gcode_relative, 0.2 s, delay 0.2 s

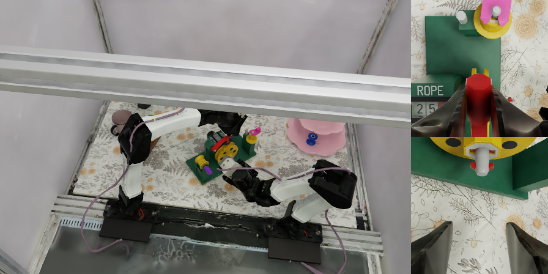R 196 -91 80, 84 39 -38, 54 -60 58, 46. L 300 -60 195, 46 -54 -71, -76 -65 0, 18. Camera -585 -59 1262, 62 8 -78, 13 -99 0

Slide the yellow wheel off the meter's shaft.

T1 G91 G1 X4.1 Y1.5 Z-2.4 A-0.2 B0.2 C-0.2 S46.9
T2 G91 G1 X0.0 Y0.0 Z0.0 A0.0 B0.0 C0.0 S0.0
